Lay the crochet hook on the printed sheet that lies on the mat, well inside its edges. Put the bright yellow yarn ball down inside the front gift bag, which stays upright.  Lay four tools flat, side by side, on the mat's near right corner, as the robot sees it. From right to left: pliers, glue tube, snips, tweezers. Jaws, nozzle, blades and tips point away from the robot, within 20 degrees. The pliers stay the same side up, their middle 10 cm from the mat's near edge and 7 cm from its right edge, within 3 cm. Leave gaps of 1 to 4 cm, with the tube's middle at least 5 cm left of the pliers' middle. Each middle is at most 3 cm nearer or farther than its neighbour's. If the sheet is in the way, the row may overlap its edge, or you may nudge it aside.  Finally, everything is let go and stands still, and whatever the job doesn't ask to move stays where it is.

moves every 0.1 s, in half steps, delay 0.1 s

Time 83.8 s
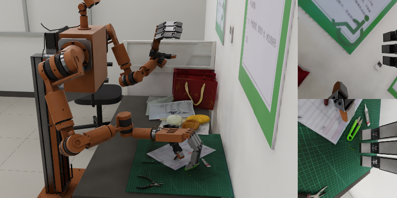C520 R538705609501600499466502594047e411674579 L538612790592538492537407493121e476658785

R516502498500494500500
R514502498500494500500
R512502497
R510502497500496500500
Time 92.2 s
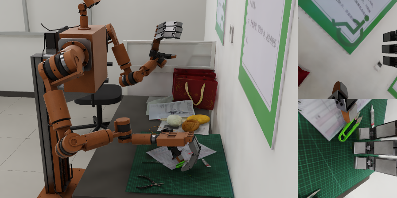C520 R537709607501600498455502589024e408671571 L538612790592538492537407493121e476658785

R494500499
R494498501
R496498500
R496500498
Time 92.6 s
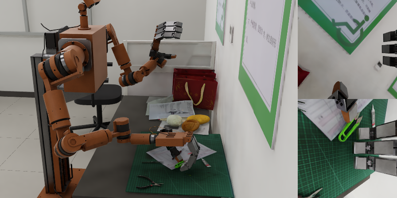C520 R535709608501600498455502589024e408671571 L538612790592538492537407493121e476658785

hold
hold
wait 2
R492498499500508500500
R482500498500514500500
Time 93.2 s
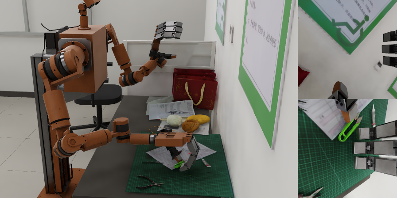C520 R534709606501600497457503590024e407672572 L538612790592538492537407493121e476658785

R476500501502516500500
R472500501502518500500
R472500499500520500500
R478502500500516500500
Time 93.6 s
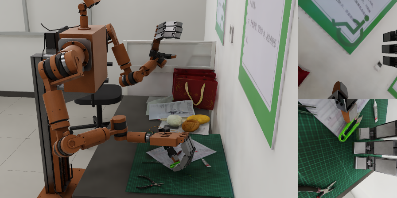C520 R530709606501600498467502594024e405674577 L538612790592538492537407493121e476658785

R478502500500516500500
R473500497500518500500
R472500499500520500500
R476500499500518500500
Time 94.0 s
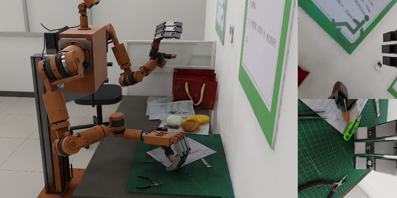C520 R525709606501600498480503598024e403676584 L538612790592538492537407493121e476658785

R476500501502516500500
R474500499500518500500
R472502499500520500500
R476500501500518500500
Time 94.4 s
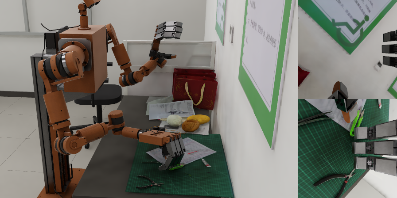C520 R519709605501600498493502600024e402677592 L538612790592538492537407493121e476658785

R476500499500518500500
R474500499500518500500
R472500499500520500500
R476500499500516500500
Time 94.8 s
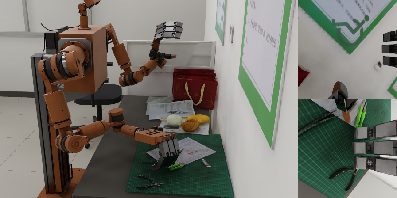C520 R514709605501600497506503600024e402678599 L538612790592538492537407493121e476658785

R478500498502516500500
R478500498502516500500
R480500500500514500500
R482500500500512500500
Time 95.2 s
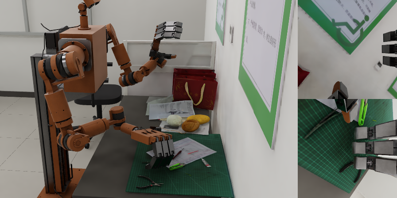C520 R509709605501600498518502598024e403678605 L538612790592538492537407493121e476658785

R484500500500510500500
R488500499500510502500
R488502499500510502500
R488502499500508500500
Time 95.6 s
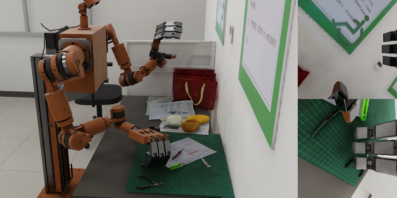C520 R506709604500600498525502597024e403678609 L538612790592538492537407493121e476658785

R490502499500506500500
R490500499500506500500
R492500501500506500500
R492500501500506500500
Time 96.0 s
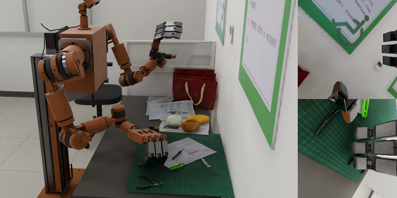C520 R504709604499600498530502595024e403677611 L538612790592538492537407493121e476658785

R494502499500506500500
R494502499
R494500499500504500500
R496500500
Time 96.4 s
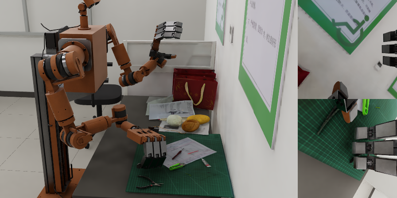C520 R503709604499600498534503594024e404677613 L538612790592538492537407493121e476658785

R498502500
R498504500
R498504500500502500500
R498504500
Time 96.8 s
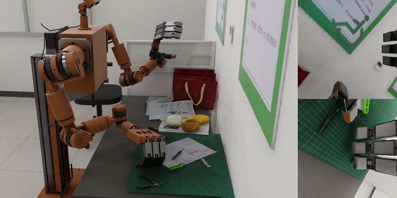C520 R502710604499600498535502594024e404677613 L538612790592538492537407493121e476658785

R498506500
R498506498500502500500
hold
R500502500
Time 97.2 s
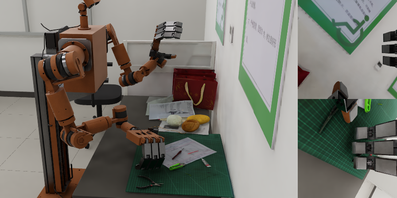C520 R501711604499600498536503593024e404677614 L538612790592538492537407493121e476658785

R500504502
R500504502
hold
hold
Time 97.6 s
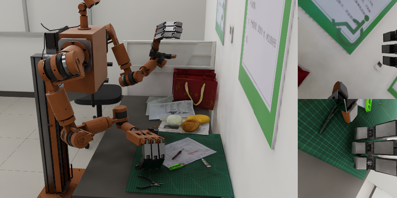C520 R501712604499600498536503593024e405677614 L538612790592538492537407493121e476658785

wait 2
R502494500
R502486500
R508480499500496500500
R514478500500492500500
R512482501500492500500
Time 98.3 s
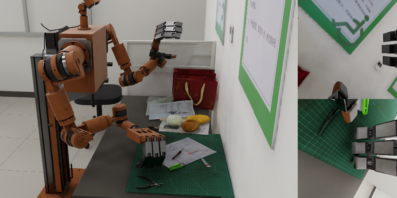C520 R503708604500600498534502594024e404677613 L538612790592538492537407493121e476658785

R516490500500488502511
R524496501500482502511
R528498501500478502500
R528498501500478502508
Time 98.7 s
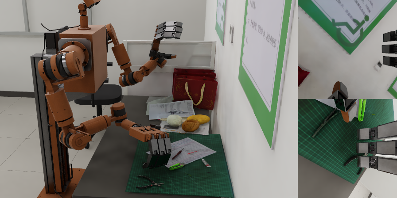C520 R507706604499600498524502597035e403678609 L538612790592538492537407493121e476658785

R528498501500478502509
R528498501498476502500
R518500500498484502500
R518500500500486502505
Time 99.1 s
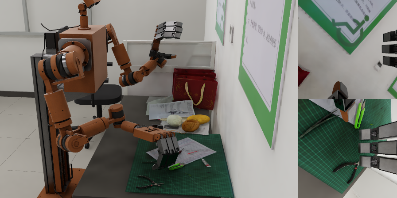C520 R513706604497600497508504600043e402678600 L538612790592538492537407493121e476658785

R524500501500480502505
R526500501500478502500
R518500500500486502500
R518500500500488502500
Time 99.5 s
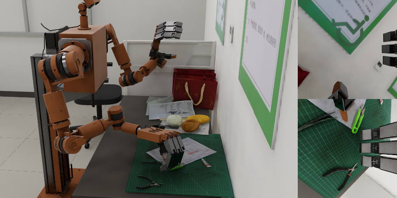C520 R517706605496600497496503600048e402677594 L538612790592538492537407493121e476658785

R518500502500484502500
R518500500498484502500
R516502500498486502500
R516502500500488502500
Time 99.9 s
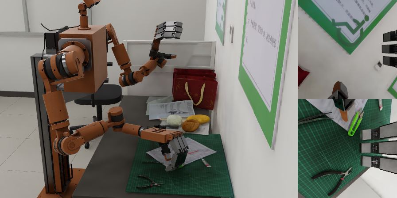C520 R521706606495600496484503599048e402676588 L538612790592538492537407493121e476658785

R510500501500492500500
R510500499500494500500
R510500501500492502500
R510500501500492502500
